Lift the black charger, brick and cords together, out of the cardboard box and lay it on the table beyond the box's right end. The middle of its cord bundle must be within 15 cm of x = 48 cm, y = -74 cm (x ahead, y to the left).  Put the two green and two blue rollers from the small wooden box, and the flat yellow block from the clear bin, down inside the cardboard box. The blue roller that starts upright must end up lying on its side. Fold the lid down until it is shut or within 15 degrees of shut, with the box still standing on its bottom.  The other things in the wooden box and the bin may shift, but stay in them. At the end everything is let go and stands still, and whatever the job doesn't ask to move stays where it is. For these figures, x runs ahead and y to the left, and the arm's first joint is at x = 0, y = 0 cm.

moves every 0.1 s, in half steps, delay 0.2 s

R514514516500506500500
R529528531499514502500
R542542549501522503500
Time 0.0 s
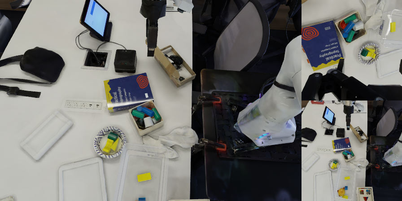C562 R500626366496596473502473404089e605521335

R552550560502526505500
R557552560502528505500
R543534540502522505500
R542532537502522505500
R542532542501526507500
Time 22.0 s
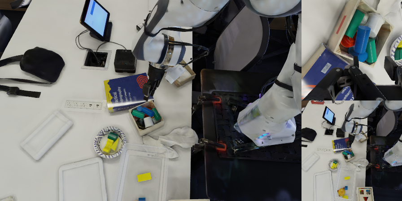C562 R499699361477589460451454426047e555542342

R514512498506502501500
R516508499508502502500
R517508497508502502500
R517508497506502501500
R519506494
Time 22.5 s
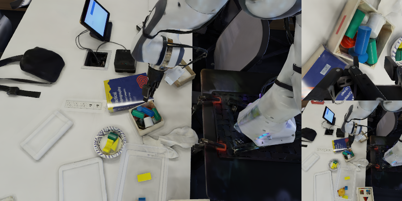C562 R498701361477589460451454426047e554543342

R517504493
R512500495
R505496498
R502494501
R499492502
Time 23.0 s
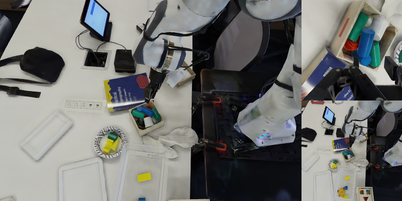C562 R501702360477590463451456425047e554543341

R499492502
R499492502
R499492502
R500494500
R502496501
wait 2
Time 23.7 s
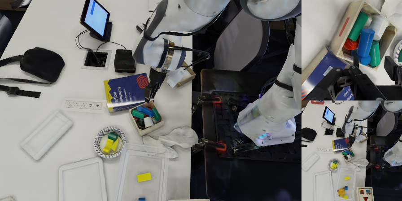C562 R500702360477590463451456425047e554543341

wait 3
R492518494497500496500
R487536491494500490500
R482552486493500487500
R478566486492500485500
R480572487495498488500
R480572487496498491500
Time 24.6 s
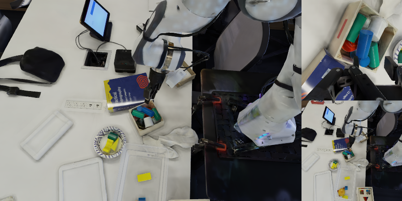C562 R500703359478589461450455426047e553544341

R485558490497500492500
R483552489
R482546491
R480544490
R482538491
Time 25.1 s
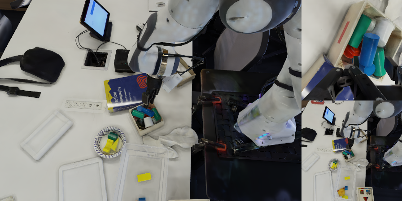C562 R499711357482590460449456426047e547550341

R483538494
R485538494
R485540494
R486542493
R485538494
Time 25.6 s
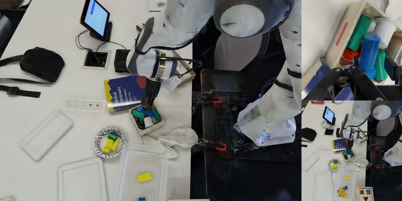C562 R498714355483589459449456426047e545553342

R487534498
R487528503
R489526503
R489524503
R489524503
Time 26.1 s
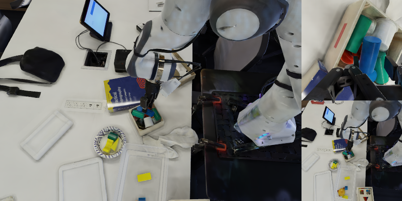C562 R498716354483589458448456427047e544554342

R492522503
R494518504
R496510503
R498502504
R498496504
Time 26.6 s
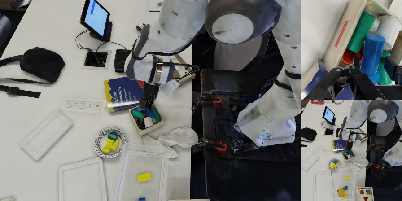C562 R496719354483590460448457426047e542557342

R499494502
R500494500
R501494498
R502494496
R502494496
